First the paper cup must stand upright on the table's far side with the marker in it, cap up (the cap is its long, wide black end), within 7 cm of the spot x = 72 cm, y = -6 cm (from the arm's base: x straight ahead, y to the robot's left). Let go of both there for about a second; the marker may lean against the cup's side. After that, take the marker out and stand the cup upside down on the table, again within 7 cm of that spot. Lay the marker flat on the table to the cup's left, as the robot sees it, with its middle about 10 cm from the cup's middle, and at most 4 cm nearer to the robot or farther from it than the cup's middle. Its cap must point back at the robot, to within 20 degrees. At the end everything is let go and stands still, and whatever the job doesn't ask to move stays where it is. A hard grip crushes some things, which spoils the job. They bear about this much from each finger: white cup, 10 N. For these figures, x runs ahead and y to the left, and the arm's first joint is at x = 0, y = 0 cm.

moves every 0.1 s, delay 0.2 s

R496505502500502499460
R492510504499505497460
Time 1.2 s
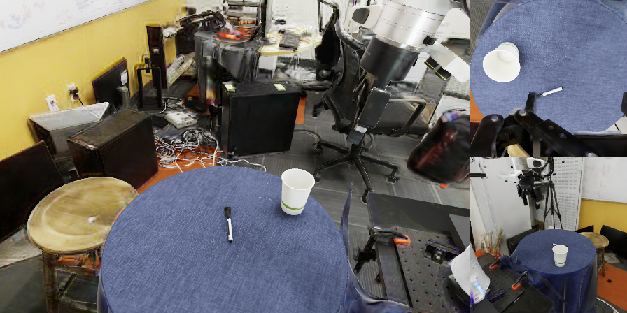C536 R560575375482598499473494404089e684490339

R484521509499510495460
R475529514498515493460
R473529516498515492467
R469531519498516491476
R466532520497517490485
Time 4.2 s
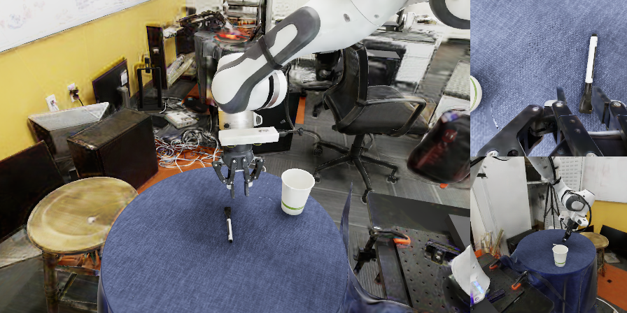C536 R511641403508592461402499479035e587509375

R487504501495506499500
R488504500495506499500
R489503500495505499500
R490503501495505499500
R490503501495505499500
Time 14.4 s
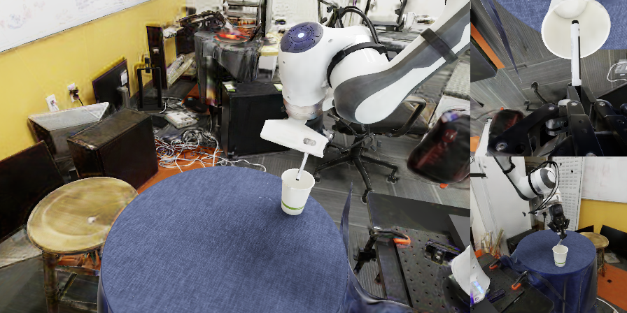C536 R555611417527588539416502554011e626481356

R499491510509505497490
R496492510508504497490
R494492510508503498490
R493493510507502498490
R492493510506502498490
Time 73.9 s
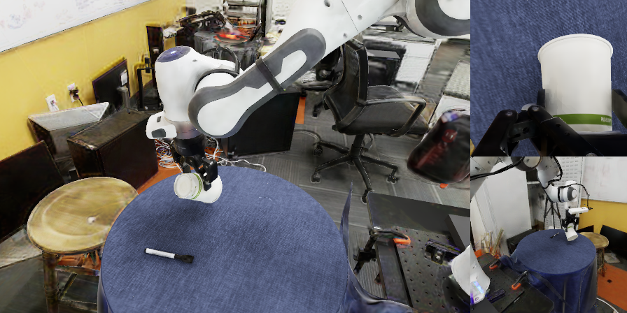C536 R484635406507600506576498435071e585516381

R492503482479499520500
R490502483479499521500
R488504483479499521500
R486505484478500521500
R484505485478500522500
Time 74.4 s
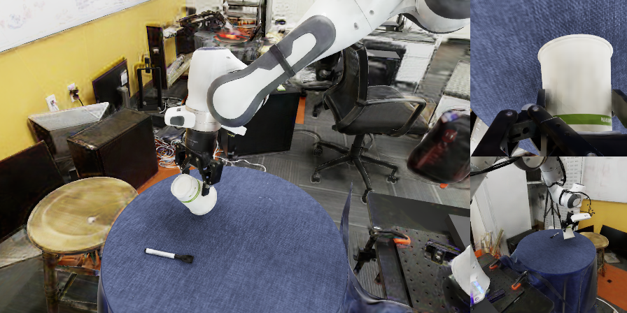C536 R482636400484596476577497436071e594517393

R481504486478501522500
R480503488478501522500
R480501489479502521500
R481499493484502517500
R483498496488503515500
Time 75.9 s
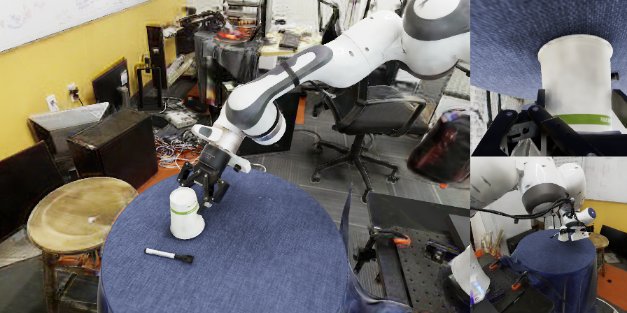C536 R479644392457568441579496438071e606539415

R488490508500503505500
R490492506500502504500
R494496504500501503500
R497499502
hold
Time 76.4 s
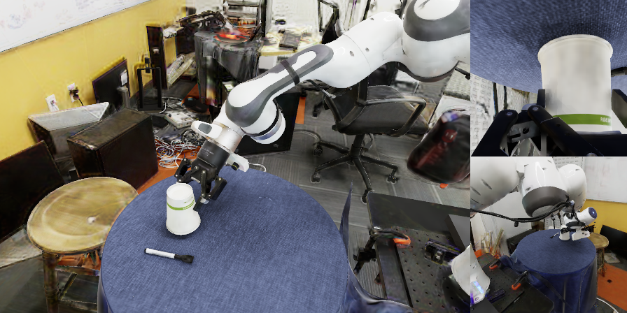C536 R476642394453566442577499436071e607540416

hold
hold
hold
hold
hold
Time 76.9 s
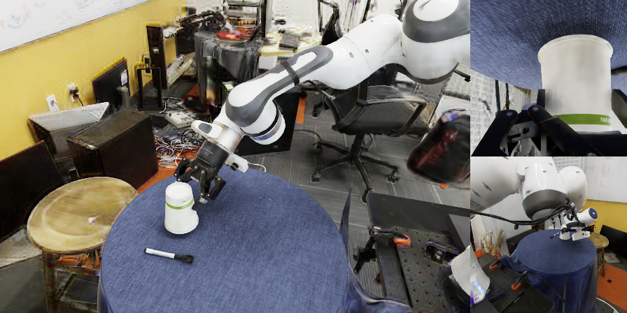C536 R475642394452565441577500436071e607541416

R501504500
R501508500
R501511500
R501514500
R501513501
R501511502
R501508503
R501507503
R501505502501500499518
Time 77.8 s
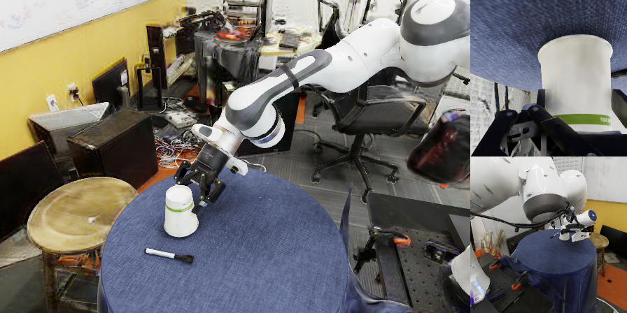C536 R475644393451564441577500436071e607543417

R500504501501500499518
R499502500501500499516
R499501499501500499507
hold
hold
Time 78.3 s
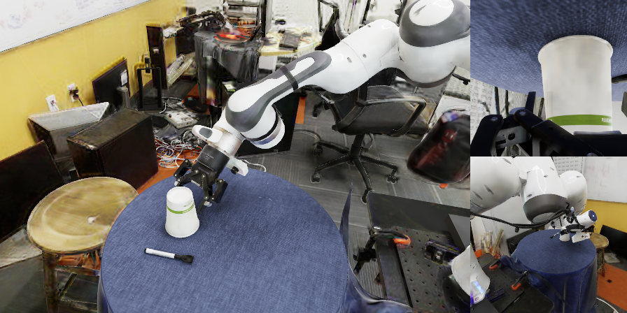C536 R475645394452565441577500436089e607543417

hold
R502499501
R502499501
R502499501
R502499501
R504496503
R506493506
R512483512
R518475518
R523461520502499496500
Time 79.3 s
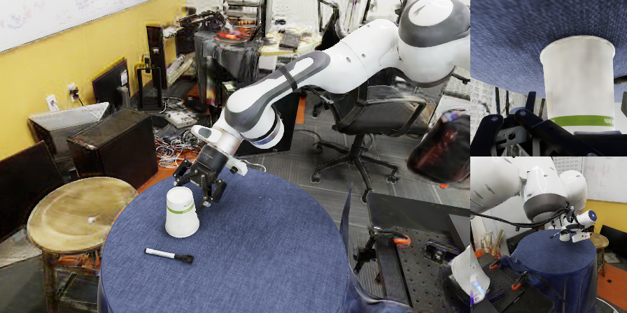C536 R475645395452566442577501436089e606542416

R527449517504499493500
R527442511507498491500
R527440506509498489500
R526449501508498489500
R525458500508498490500
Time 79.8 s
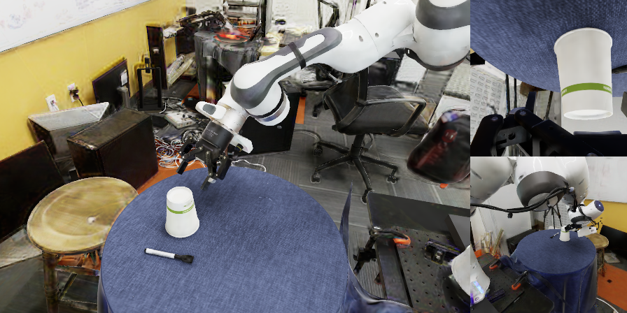C536 R478632405453571447576502435089e610532415

R523472498505498492500
R520483497503498493500
R517494495501498495500
R515500495500498496500
R514503495499499496500
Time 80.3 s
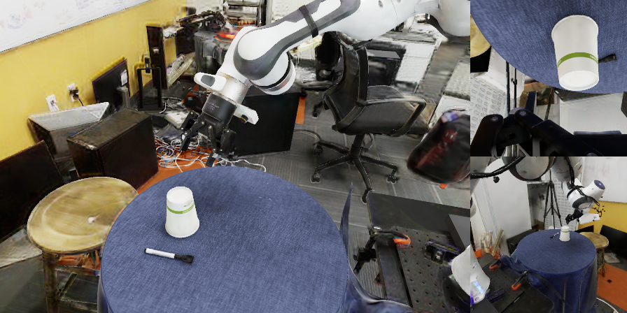C536 R482617407459579454576502435089e612517408

R513503495499499497500
R512502495499499497500
R512502495499498497500
R510501496
R507500498
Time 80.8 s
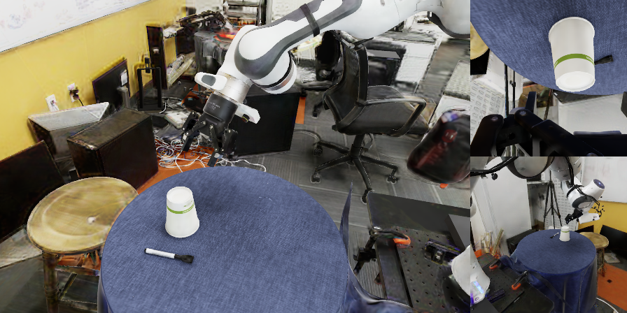C536 R483618407460579454576501436089e613516407

R504499500
R502499500
hold
hold
hold
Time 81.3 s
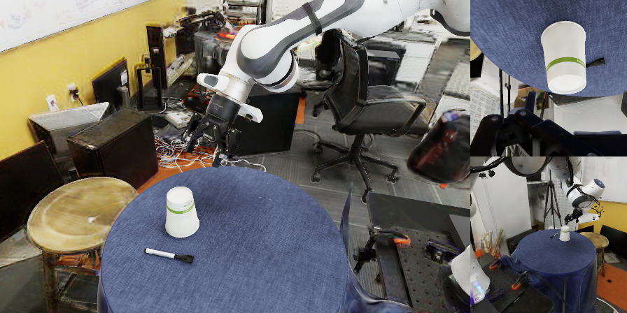C536 R486618406462580453577499437089e613515407

R498499499
R498499499
R498499499
R498499499
R498499499
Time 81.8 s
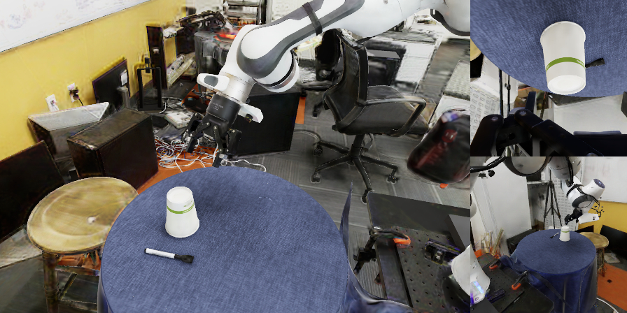C536 R486618406462580453577499437089e613515407

R498499499
hold
hold
hold
hold
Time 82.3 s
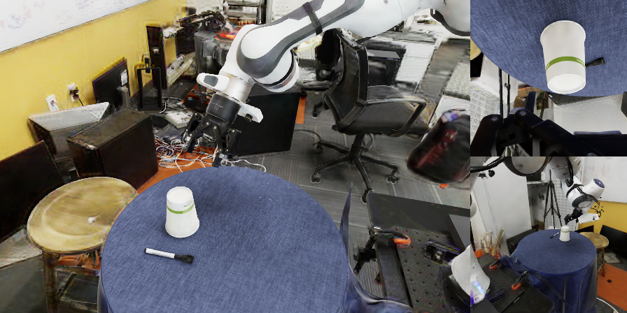C536 R485617406462580453577499437089e613515407

hold
hold
hold
hold
hold
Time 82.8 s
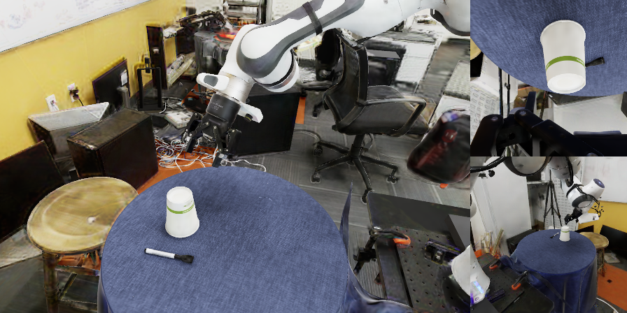C536 R485617406462580453577499437089e613515407

done
